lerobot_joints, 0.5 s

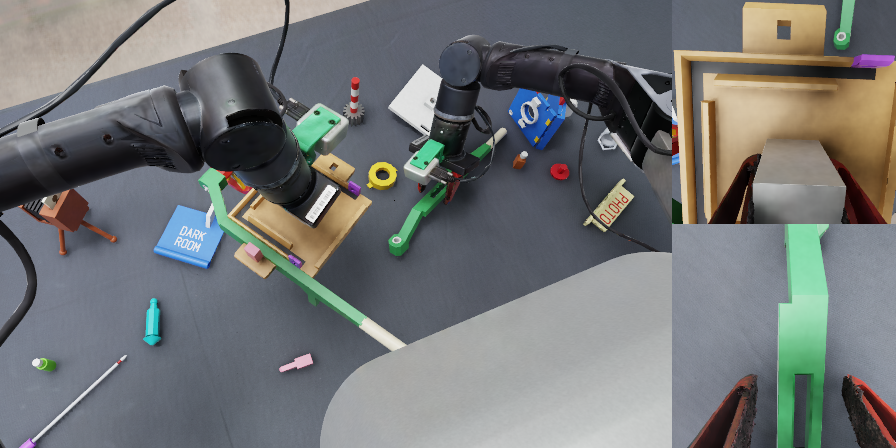R joints 24 151 -115 16 -87 -80, 457 -239 52, -40 26 -88, 86 43 -27, 43. L joints -51 162 -71 -1 78 -33, 420 17 274, 12 -21 -97, -86 -51 1, 32. Camera 169 79 783, 37 -16 -91, -40 -92 0
{"right_j1.pos": 24.2, "right_j2.pos": 150.9, "right_j3.pos": -115.1, "right_j4.pos": 15.8, "right_j5.pos": -86.6, "right_j6.pos": -80.2, "right_grip.pos": 45, "left_j1.pos": -51.1, "left_j2.pos": 162.0, "left_j3.pos": -71.3, "left_j4.pos": -1.1, "left_j5.pos": 77.7, "left_j6.pos": -32.5, "left_grip.pos": 34}

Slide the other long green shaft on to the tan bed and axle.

{"right_j1.pos": 24.2, "right_j2.pos": 150.9, "right_j3.pos": -115.1, "right_j4.pos": 15.8, "right_j5.pos": -86.6, "right_j6.pos": -80.2, "right_grip.pos": 0, "left_j1.pos": -51.1, "left_j2.pos": 162.0, "left_j3.pos": -71.3, "left_j4.pos": -1.1, "left_j5.pos": 77.7, "left_j6.pos": -32.5, "left_grip.pos": 0}
